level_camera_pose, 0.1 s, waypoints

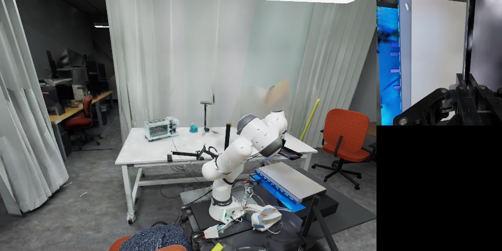R 674 629 1161, 26 96 12, 86 -29 41, 8. Camera 926, 0 34 94, 100 0 0
R669657540526596512586471541008

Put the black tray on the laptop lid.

R674667536528595513587469539000
